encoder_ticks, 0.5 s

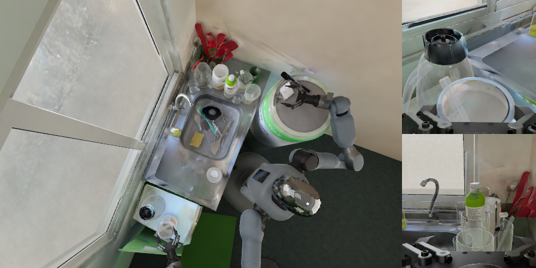R joints -121 54 120 120 66 -33 -55, 300 -444 267, 89 40 -24, 40 -91 -1, 103. L joints 15 39 54 -92 -91 -14 56, 302 595 135, 77 -35 -53, -41 -91 1, 97. Camera 391 141 1454, 10 -9 -99, -76 -66 -1
670,2662,3409,3418,2802,1669,1417,103,2217,2496,2659,1004,1017,1894,2691,97

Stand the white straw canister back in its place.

670,2662,3409,3418,2802,1669,1417,103,2236,2567,2536,963,989,1981,2739,79
